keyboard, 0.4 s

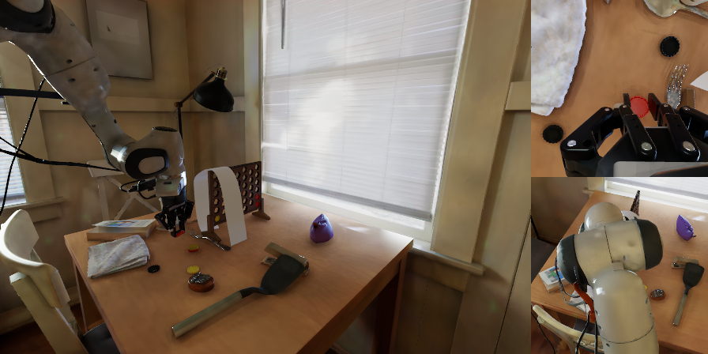R -292 377 810, -3 99 17, 58 -12 81, 31. Camera 429, 0 23 97, 100 0 0

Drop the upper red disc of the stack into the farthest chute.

> a11 f2 w6 k10 q5 l13 x31
